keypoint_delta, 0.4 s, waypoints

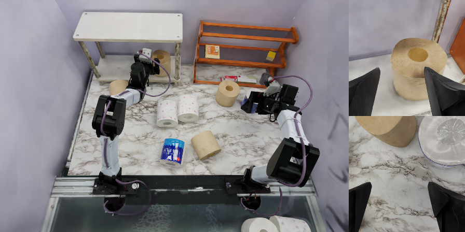R 381 817 509, -31 64 70, 94 30 14, 90. L -116 764 765, 24 -3 97, 97 0 -24, 70. Camera 958, 0 87 49, 100 0 0

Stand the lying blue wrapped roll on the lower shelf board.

R500500500 L493453465494508502502504499
